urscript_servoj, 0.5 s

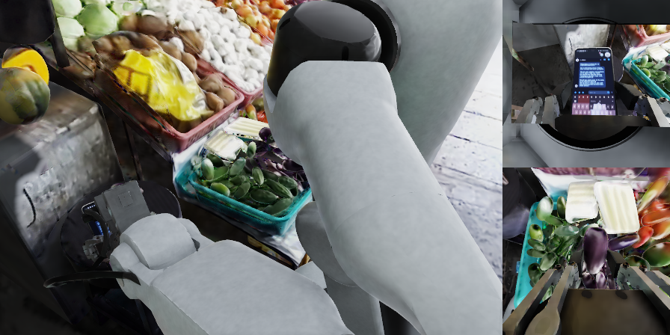R joints -5 24 -78 125 97 -5 53, 351 -201 1, 49 7 -87, 14 -99 0, 38. L joints 141 -48 -71 -136 -45 14 7, 293 340 138, 77 -21 -61, -28 -96 -2, 78. Camera -181 541 687, 48 -58 -66, -77 -63 0
servoj([-0.0932, 0.4234, -1.3625, 2.1872, 1.6864, -0.0797, 0.9305]) # right
rq_move(156) # right
servoj([2.4531, -0.8419, -1.2438, -2.3709, -0.7811, 0.2413, 0.1308]) # left
rq_move(53) # left

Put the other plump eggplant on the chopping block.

servoj([-0.0648, 0.4924, -1.3508, 2.1785, 1.6786, -0.1544, 0.9195]) # right
rq_move(203) # right
rq_move(97) # left
